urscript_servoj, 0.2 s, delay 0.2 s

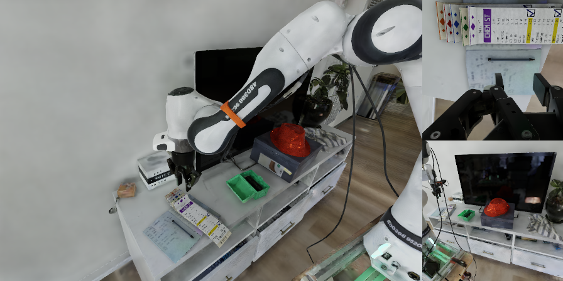R joints 28 34 19 -104 -17 138 -58, 460 -453 210, 0 1 -100, -41 91 1, 41. Camera 644 51 731, -42 -74 -53, -89 46 5
servoj([0.4842, 0.5913, 0.3343, -1.8219, -0.2936, 2.4013, -1.0099])
rq_move(136)

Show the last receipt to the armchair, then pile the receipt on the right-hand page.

servoj([0.4813, 0.6000, 0.3371, -1.8138, -0.2944, 2.4036, -1.0127])
rq_move(138)
